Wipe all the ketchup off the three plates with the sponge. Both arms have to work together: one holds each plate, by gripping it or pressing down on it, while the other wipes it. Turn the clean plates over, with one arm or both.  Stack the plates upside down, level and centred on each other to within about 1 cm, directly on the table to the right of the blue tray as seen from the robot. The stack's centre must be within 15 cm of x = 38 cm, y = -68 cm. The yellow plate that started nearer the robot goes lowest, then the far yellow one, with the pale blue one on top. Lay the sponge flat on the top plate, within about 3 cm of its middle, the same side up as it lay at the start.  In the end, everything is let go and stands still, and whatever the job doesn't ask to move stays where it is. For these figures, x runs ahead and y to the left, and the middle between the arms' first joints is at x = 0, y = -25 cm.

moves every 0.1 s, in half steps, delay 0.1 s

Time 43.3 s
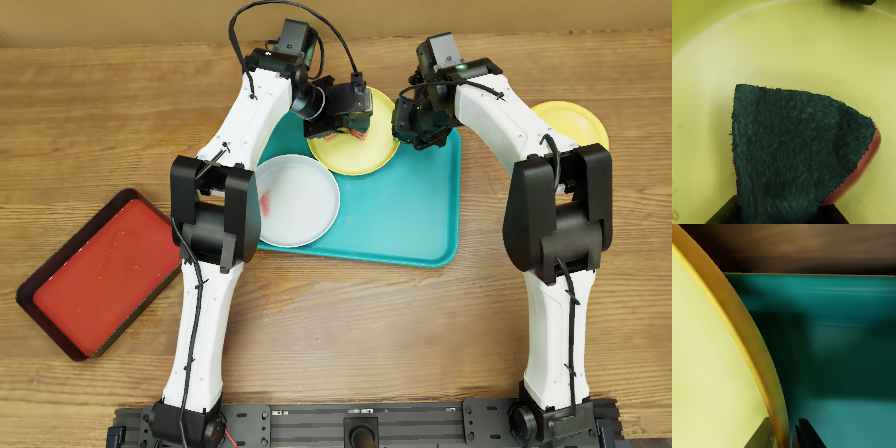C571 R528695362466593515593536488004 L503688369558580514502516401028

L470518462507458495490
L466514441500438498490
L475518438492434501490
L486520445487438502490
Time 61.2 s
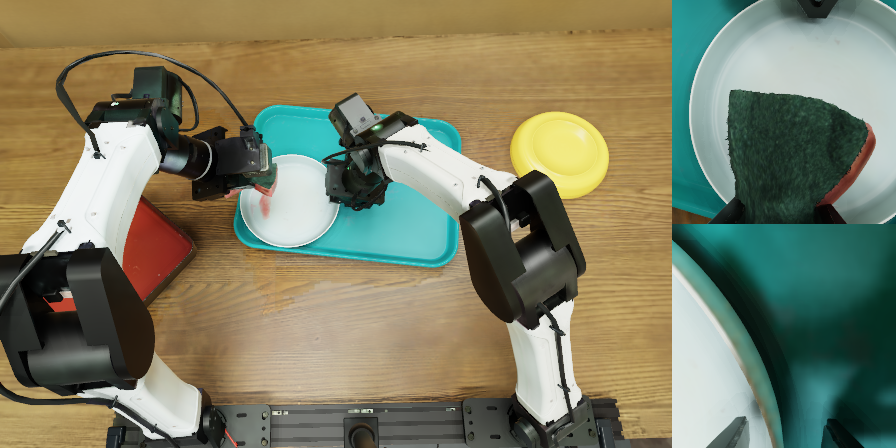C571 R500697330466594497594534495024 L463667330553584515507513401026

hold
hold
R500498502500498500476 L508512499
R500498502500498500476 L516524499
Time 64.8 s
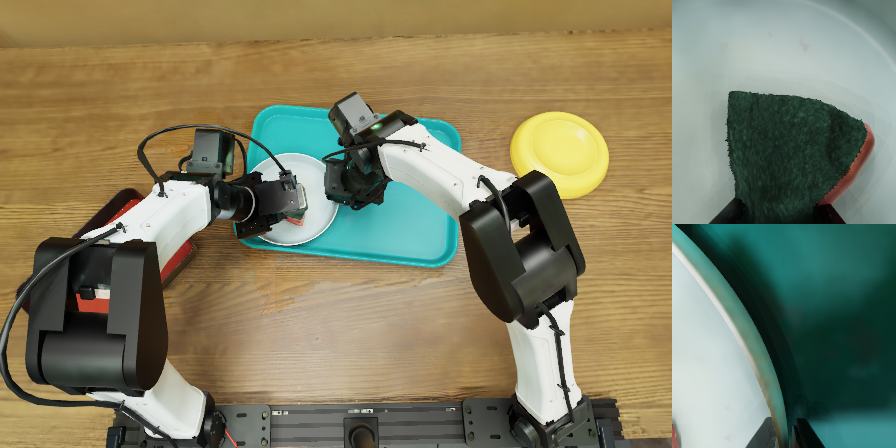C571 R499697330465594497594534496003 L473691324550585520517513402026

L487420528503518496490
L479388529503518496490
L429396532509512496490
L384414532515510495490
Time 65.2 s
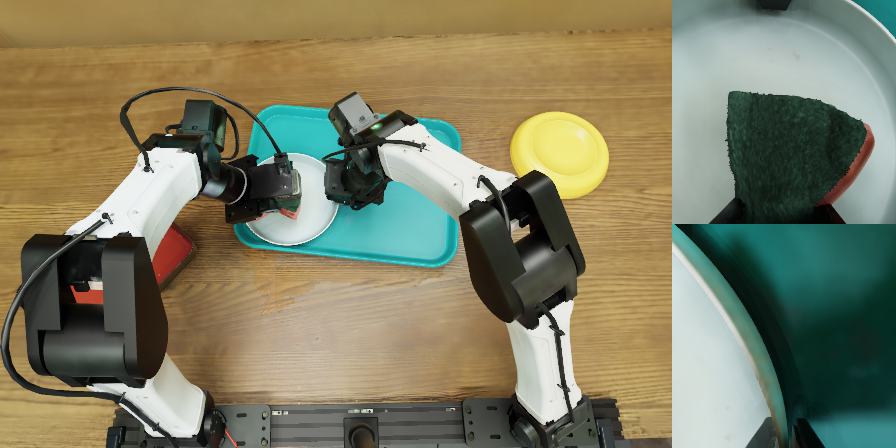C571 R499697330465594497594534496003 L470680325550586510509506401026

L353438524517508495490
L352448520517510497490
L385466518515512497490
L412484517511514496490
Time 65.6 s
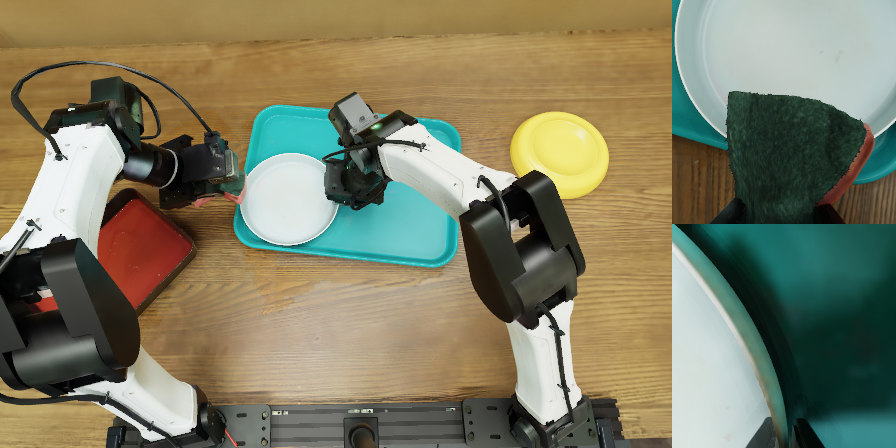C571 R499697330465594497594534496003 L447668327551585514512509401026

L451500513507512495490
L475504514507510495490
L492504511505508495490
L494504511503504494490
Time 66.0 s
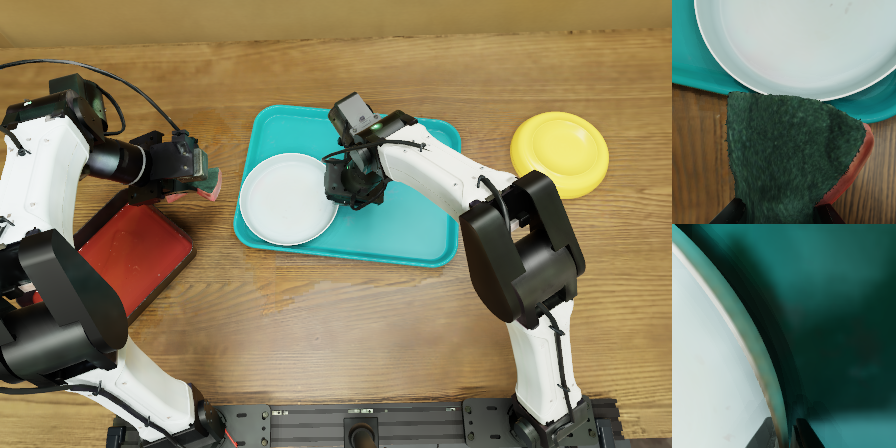C571 R499697330465594497594534496003 L439666327551585515507513401026

L494504511
L492504511
L493504507
L495504503
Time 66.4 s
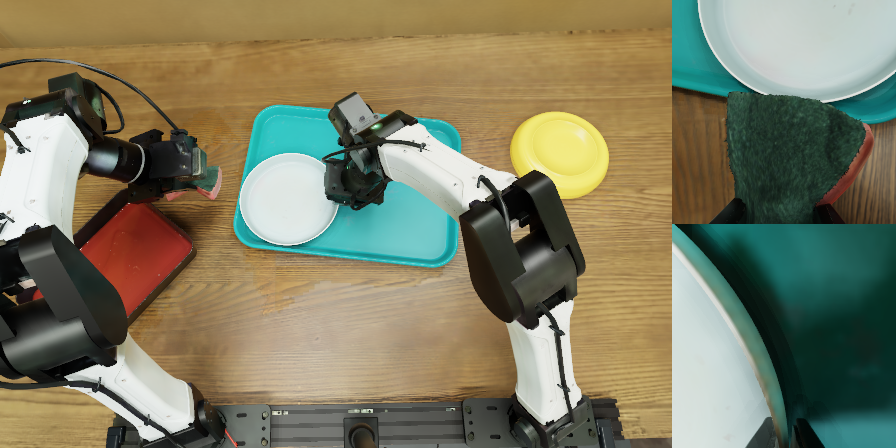C571 R499697330465594497594534495003 L439667328552584515506514401026

hold
hold
hold
hold
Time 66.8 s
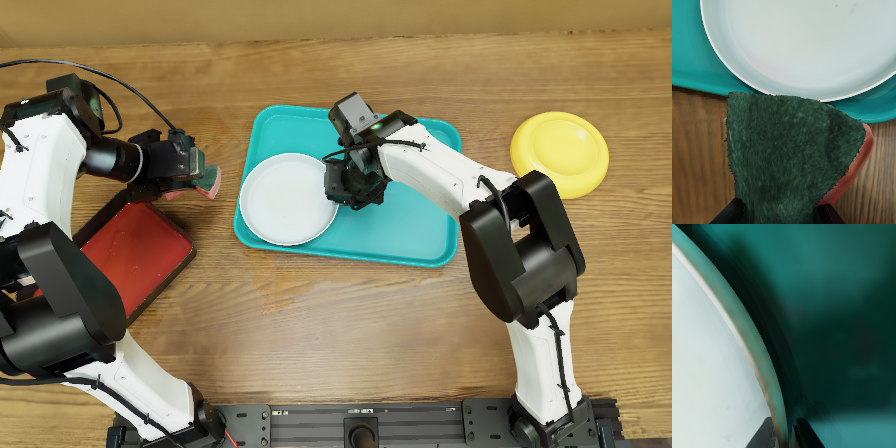C571 R499697330465594497594534495003 L439667329553583515506514401026

hold
R502490498
R504478499
R506454501504500499497
R506432501
R517398507521490494497
R524364514536482490497
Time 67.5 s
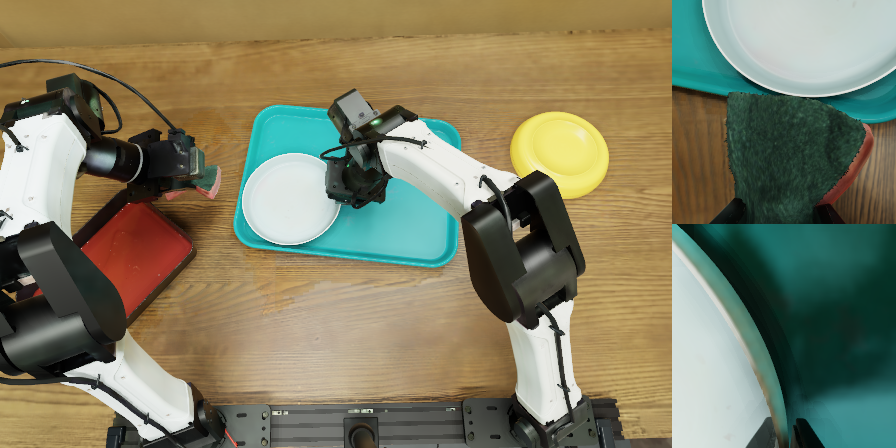C571 R501695330469595495595530495003 L439667329553583515506514401026

R553340532556476482497
R569322547573470481497
R590324553578468475497
R607344550575468467497
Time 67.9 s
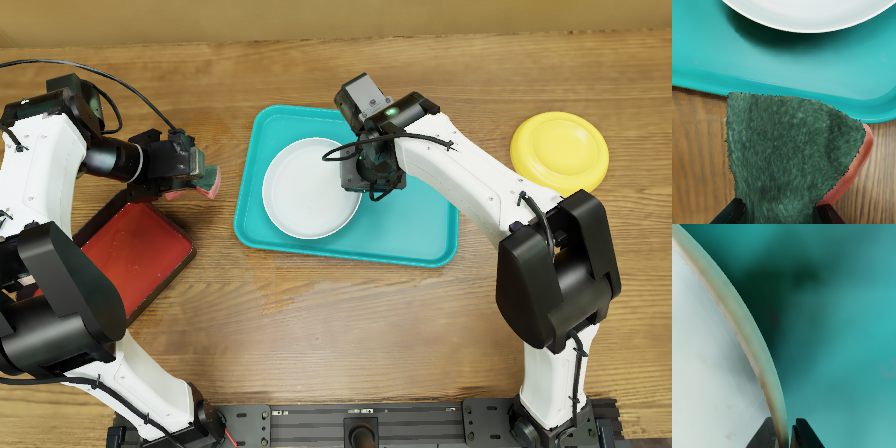C571 R512679334486598515599514507003 L439667329553583515506514401026

R627368551571472458497 L530504501498488502490
R637382549565474453497 L561506501498474502490
R640386546563474446497 L611510494493454503490
R642386544559476444497 L649498486491440503490
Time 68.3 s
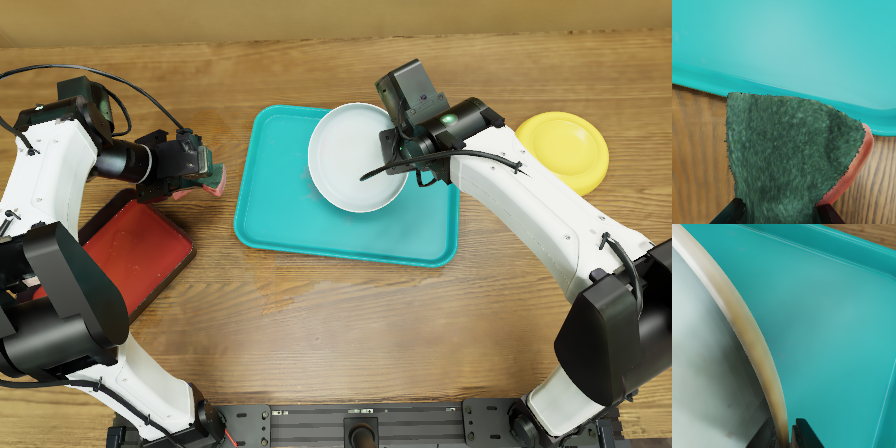C571 R533664344504588547597486518003 L443670331551584519513515402026

R643392540554476437497 L664492483491426503490
R644396536551476434497 L656502480486414499490
R645404532543474429497 L646514480482404501490
R643408530538474424497 L637520484484400501490
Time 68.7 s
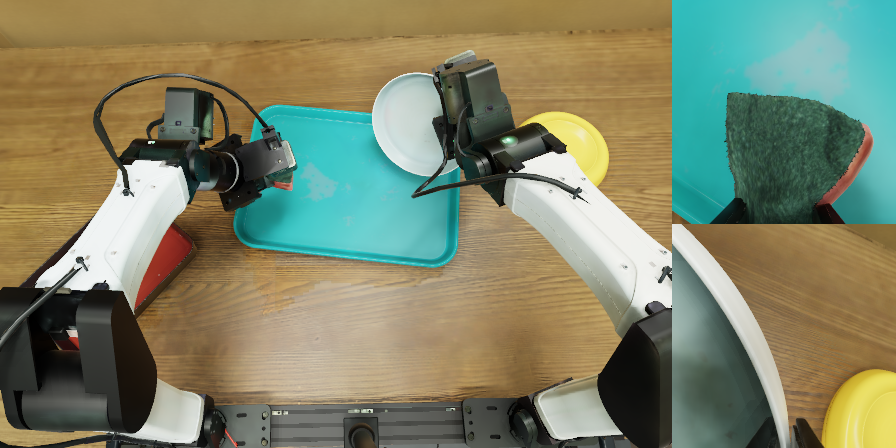C571 R557652355525565572587452513003 L473670331544584533536517408026

R637418529531472418497 L632516491489396504490
R631428528525472417497 L626516499493394507490
R625440527520470414497 L624520510497394508490
R618450532516466413497 L626514521505394507490
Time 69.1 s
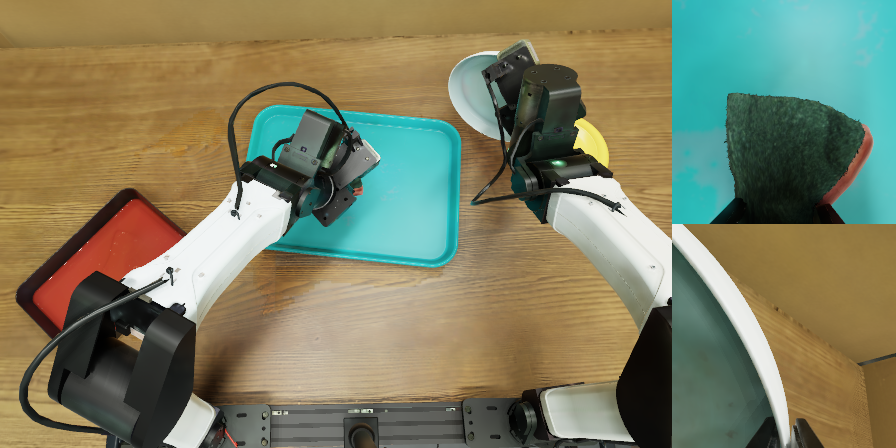C571 R584641362542535583561421502003 L502674327527588538568510428025

R605474539508460412497 L599534524511408506490
R592498543500456411497 L579554526516420503490
R558518539497454418497 L531560520513444504490
R531528532497452426497 L503552517513462504490
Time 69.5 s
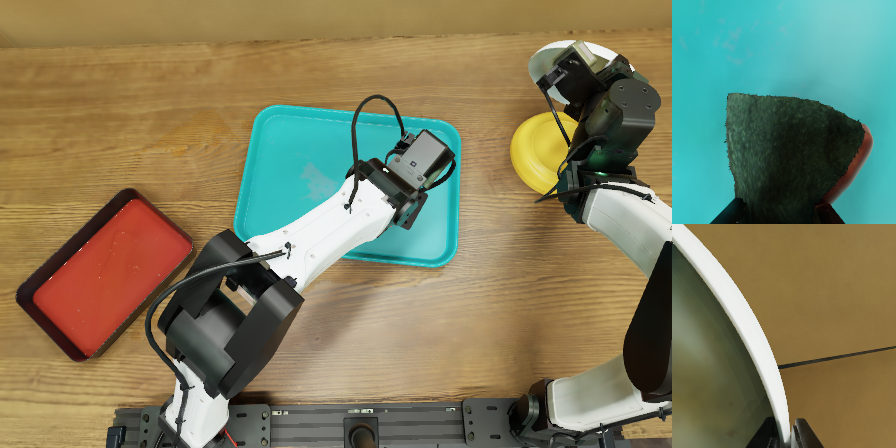C571 R609638368548509587525403496003 L521684328508590542589512457025

R490534523497458449497 L495528515516478501490
R467536514498464467497 L494518511514486502490
R455524502499470482497 L488518498507492507490
R456512494504474487497 L485518493504494509490
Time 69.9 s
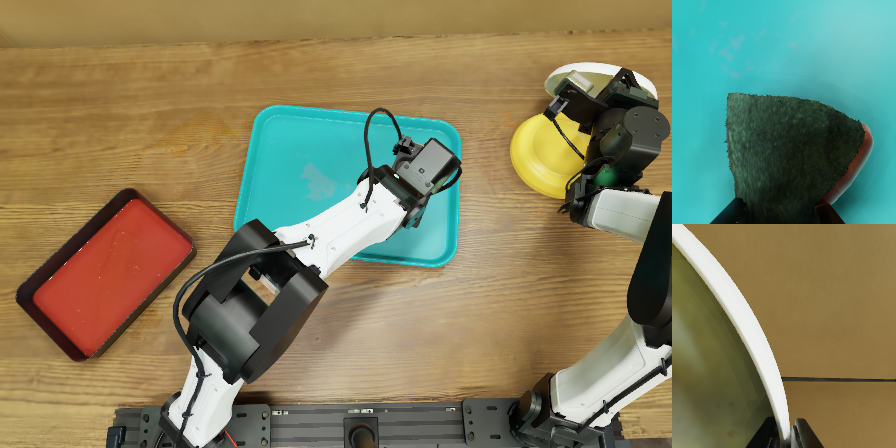C571 R614650370540503591504400502003 L523689331505588546594512467025

R460500487506478491497 L487514494504496509490
R460504483503478492497 L487510494507496507490
R462506483501480494497 L489510494507496507490
R462508485499480494497 L487510494504496509490
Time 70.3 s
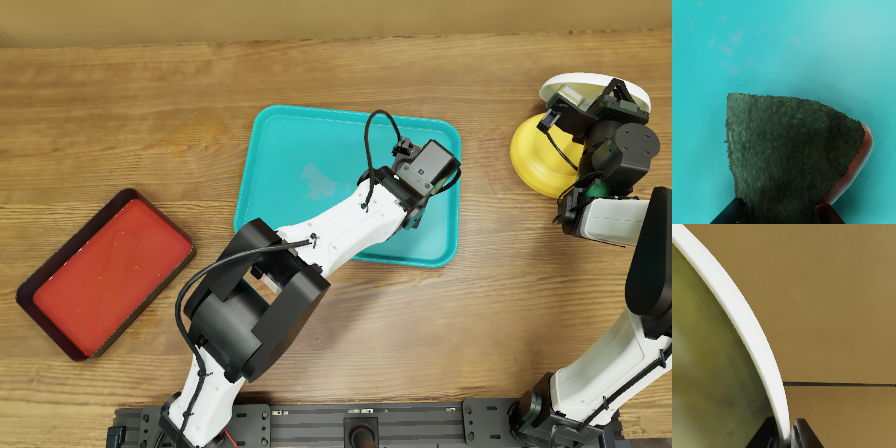C571 R613652368539499592501400499003 L522690331504589546594512468025

R465506492497480495497 L493504495505496507490
R468504496497480495497 L496500497503498505490
R468504498497480495497 L496502497
R468504498497480495497
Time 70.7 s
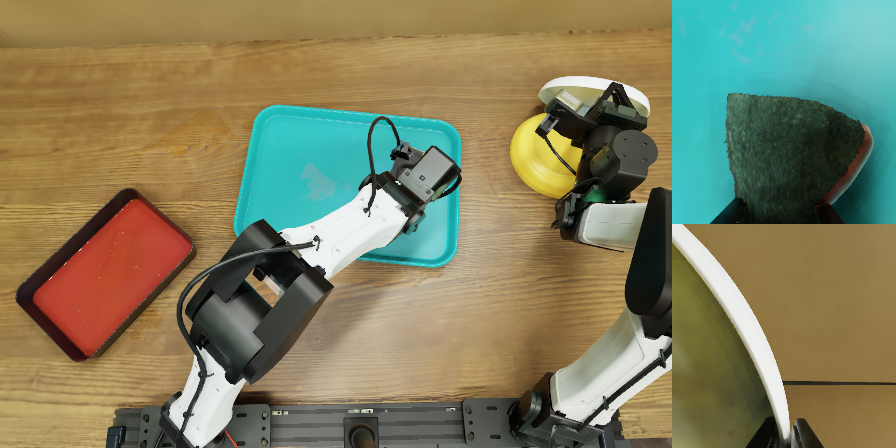C571 R612652367538498592500400498003 L521691330501588548594515470025

R468504498496482497497
R468504498496482497497
R471504501496482497497
R473502501496484499497
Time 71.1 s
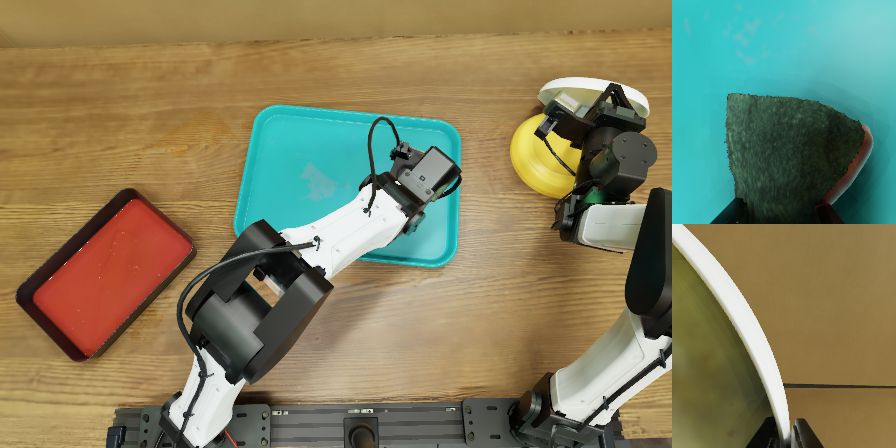C571 R611652366537498593498400498003 L521691331500587548594516470025

R477502502498486502497
R482500501500490502497
R487500502500492502497
R494502501
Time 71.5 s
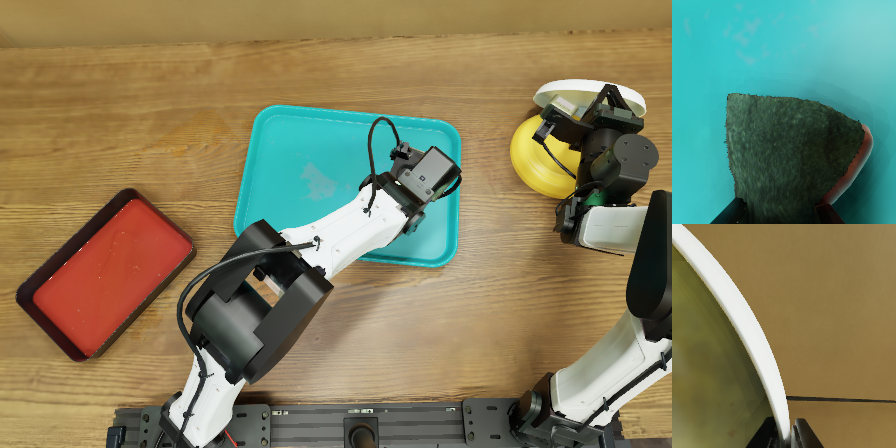C571 R609652366532498595497400499003 L521691331500587548594516470025

R496500501
hold
hold
hold
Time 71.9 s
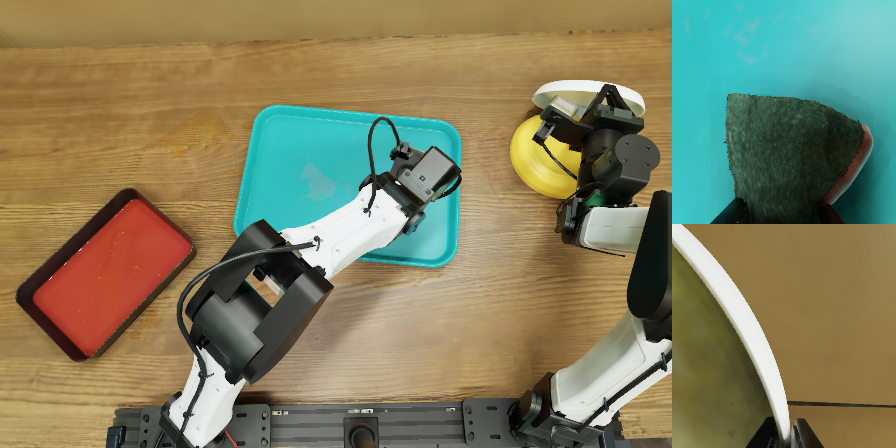C571 R609652366531498595497400499003 L521691331500587548594516470025

hold
R497502485498500502539 L502500498500500500531
R491504470495500503539 L502500500500500500531
R490502445494502501523 L500500500500500500523
R492470431500504498500 L500500500
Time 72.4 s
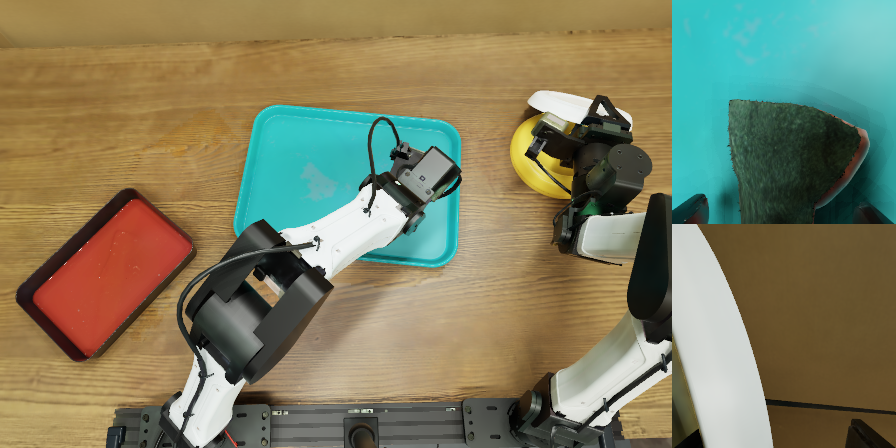C571 R606663362529511595503401511040 L521691331500587548594516470055

R492468430503506496500 L502482488
R496486434501506496500 L502462478
R500518445494506497500 L499418459
R502530454494506497500 L499372449507500493500
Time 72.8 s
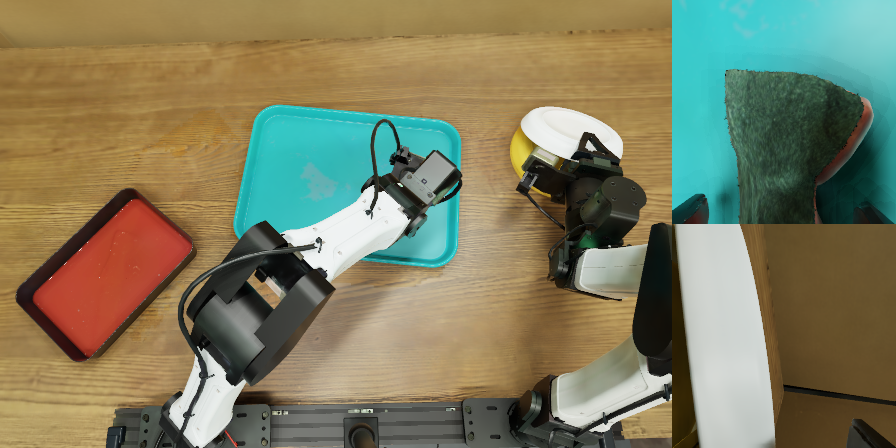C571 R602670348527522594507403521041 L520691327497589545593518469055

R504530466495506495500 L460354450517500483500
R507538475492506497500 L421364453523498476500
R504524466491506496500 L381400452520498477500
R502494458493506495500 L363426459518500479500
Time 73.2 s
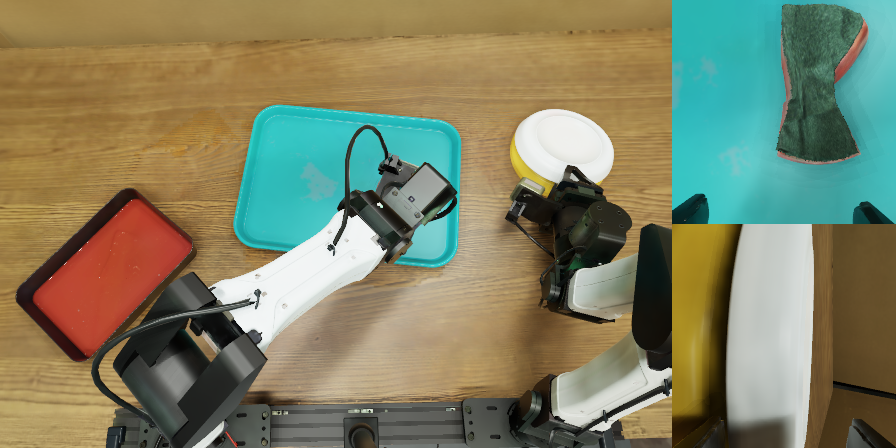C571 R599682339526534590510406533041 L512674316503587549594514469055

R502470454497506495500 L355438459516504480500
R505446460503506492500 L360440456516508480500
R509444475508506491500 L368440456516512479500
R509450485508504491500 L376442455518514479500
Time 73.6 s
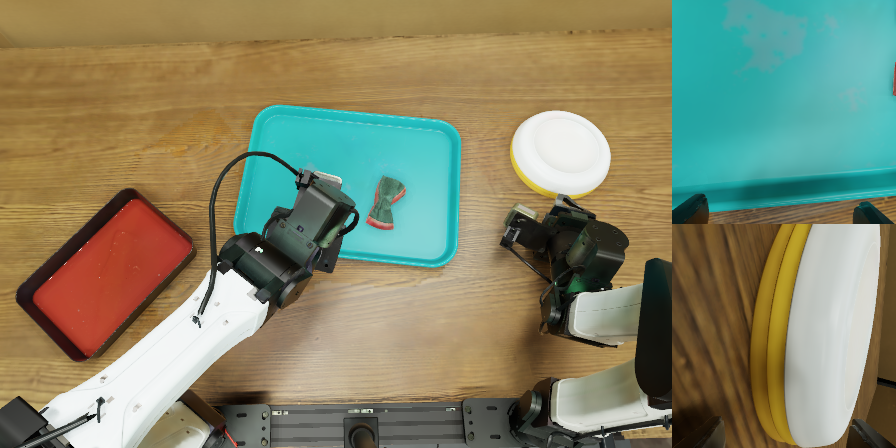C571 R596686327525546585513411544041 L485665308509582556596506474055

R514454502512504490500 L402454460515518484500
R516454513514504490500 L426466462510520488500
R519458520514504488500 L467480478505520493500
R519456520514504488500 L496488487505518495500
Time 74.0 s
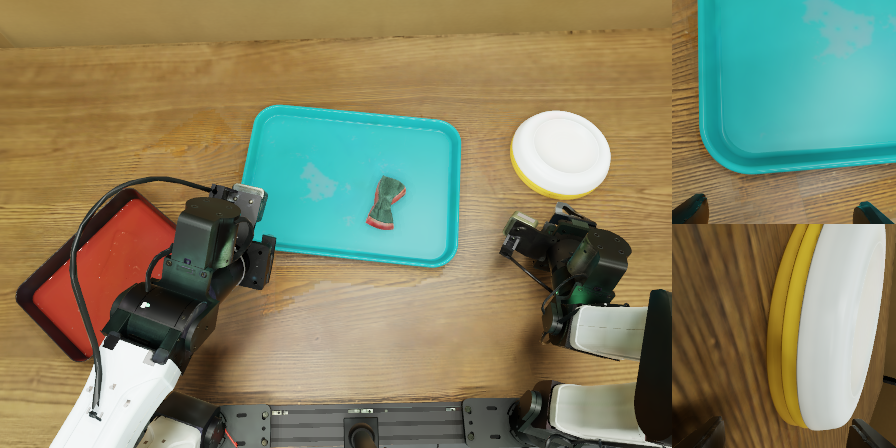C571 R595685324524548584514412546041 L466658302515577561597501475055

R519458520514504488500 L511492494505516497500
R519458520514504488500 L505494495505510497500
R519462518512504490500 L501492496505506497500
R518472515508504491500 L500490498505504497500
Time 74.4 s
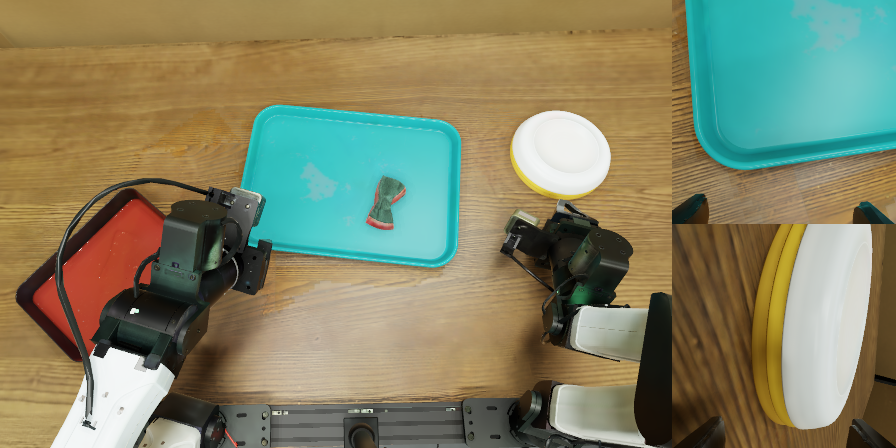C571 R595683325524545586513411544041 L466658301520577560595499470055

R516478513507504493500 L500490500
R512486510505504495500 L500496500
R509494504
R506500501
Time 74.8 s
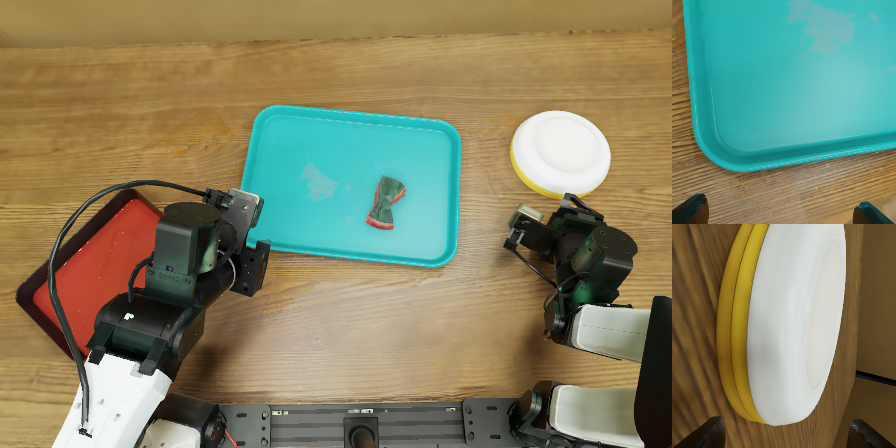C571 R596680326526541587510409540041 L466657301522576561595499468055

hold
hold
hold
hold
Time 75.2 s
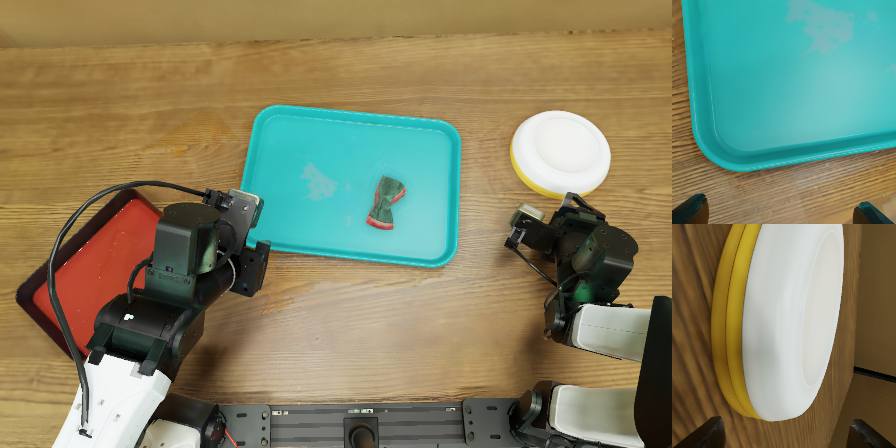C571 R597680327527541587510409540041 L466657301522576561595499468055

R503476519493500503500
R508450536487500504500
R515428566489500504500
R521426587493500503500
R522470593491500504500
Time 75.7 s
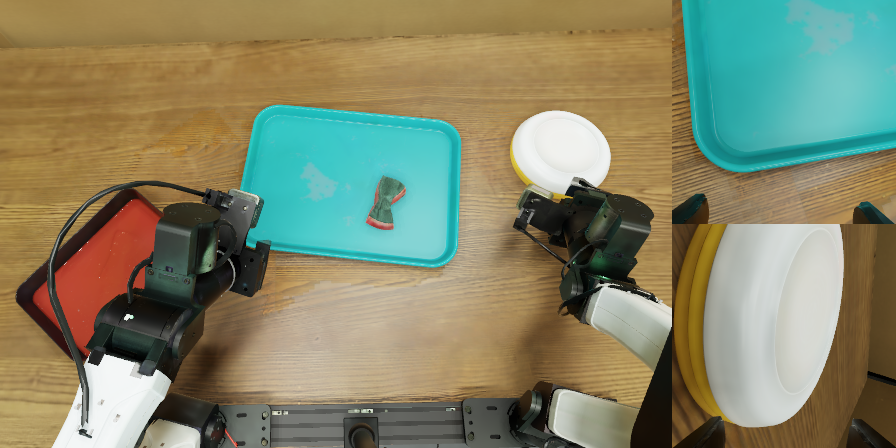C571 R599674334527550582512414549041 L466657301522576561595499468055

R520512591489500506500
R511552563489500506500
R503566539491500504500
R494564509495500503500
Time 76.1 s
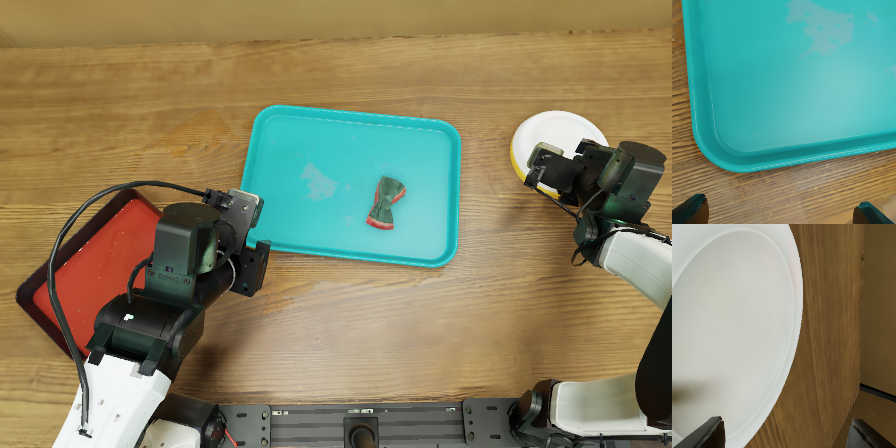C571 R604674348526553580513416552041 L466657301522576561595499468055

R489560492
R485552473
R480564454489498506500
R479554449489498506500
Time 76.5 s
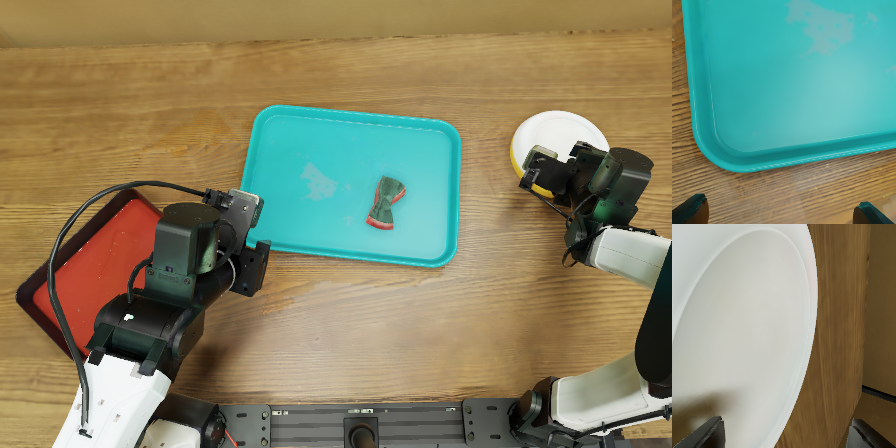C571 R604679349527551582513414550041 L466657301522576561595499468055

R476538451491498504500
R476528453491498504500
R476520451491498504500
R479500458493498505500
